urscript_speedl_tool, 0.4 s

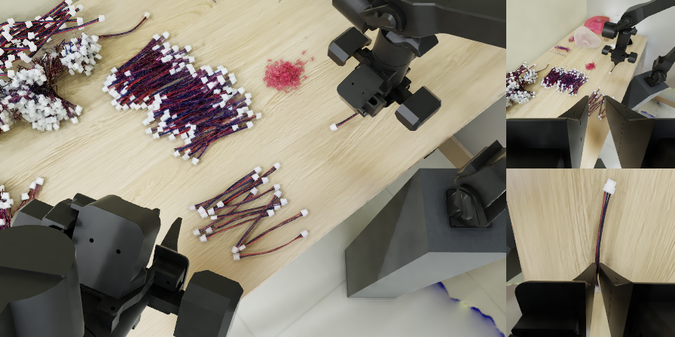R 200 759 391, 2 100 -3, -65 4 76, 2. L -82 454 107, 29 62 73, 93 0 -37, 18. Camera 796, 0 94 34, 100 0 0

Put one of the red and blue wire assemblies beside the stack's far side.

speedl(in_tool([-0.008, -0.011, 0.002, -0.01, 0.01, -0.02]), a=5) # right
rq_move(255) # right
speedl(in_tool([0.000, 0.000, 0.000, 0.00, 0.00, 0.00]), a=5) # left
rq_move(198) # left
